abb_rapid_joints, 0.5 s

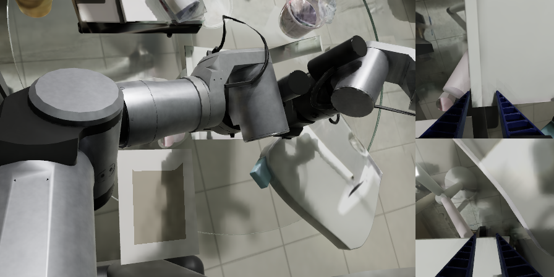R joints -69 -61 93 -93 -82 46 51, 335 -220 13, 0 7 -100, -100 0 0, 34. L joints -65 10 -71 -73 49 76 12, 326 -76 16, 14 -8 -99, 0 -100 8, 44. Camera 147 195 720, 19 -37 -91, -8 -93 36
T_ROB_R: MoveAbsJ [-68.9,-61.0,93.3,-92.9,-81.7,45.7,50.8], vmax, fine, tool0;
T_ROB_R: g_MoveTo 33.6;
T_ROB_L: MoveAbsJ [-64.6,10.0,-71.3,-72.9,48.9,75.5,11.6], vmax, fine, tool0;
T_ROB_L: g_MoveTo 44.3;

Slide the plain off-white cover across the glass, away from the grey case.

T_ROB_R: MoveAbsJ [-69.0,-59.9,93.2,-92.7,-81.1,45.9,51.8], vmax, fine, tool0;
T_ROB_R: g_MoveTo 34.5;
T_ROB_L: MoveAbsJ [-67.0,9.2,-74.4,-71.4,51.6,73.5,10.0], vmax, fine, tool0;
T_ROB_L: g_MoveTo 43.0;
